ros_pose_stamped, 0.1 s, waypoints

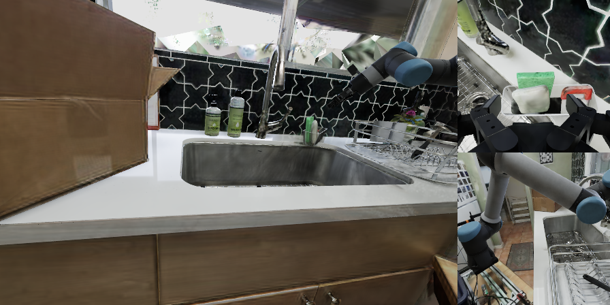R 560 -538 180, 65 -4 -75, -7 -100 0, 84. Camera 484 432 215, 48 -81 -33, -84 -54 10
pose: {position: {x: 0.5601, y: -0.5377, z: 0.1798}, orientation: {x: 0.936, y: -0.032, z: 0.350, w: 0.012}}
gripper: {position: 0.0844}

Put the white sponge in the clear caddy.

pose: {position: {x: 0.5575, y: -0.5371, z: 0.1894}, orientation: {x: 0.935, y: -0.029, z: 0.353, w: 0.009}}
gripper: {position: 0.0845}
